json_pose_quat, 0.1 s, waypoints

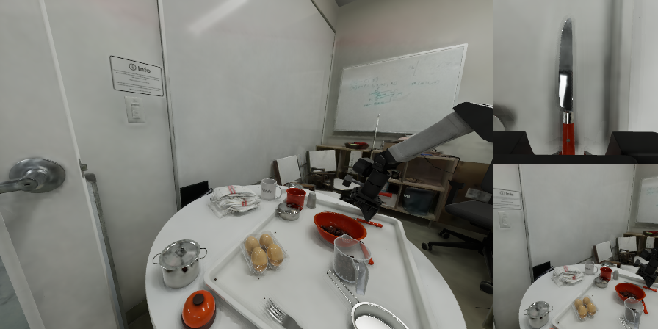R 413 -254 31, 28 1 -96, 10 -100 1, 26. Camera 411 535 400, 62 -74 -25, -76 -64 2
{"arm": {"position": [0.413, -0.254, 0.031], "rotation": [0.001, 0.989, 0.049, 0.139], "gripper": 0.026}}

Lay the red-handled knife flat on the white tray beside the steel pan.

{"arm": {"position": [0.412, -0.248, 0.017], "rotation": [-0.008, 0.990, 0.052, 0.129], "gripper": 0.025}}
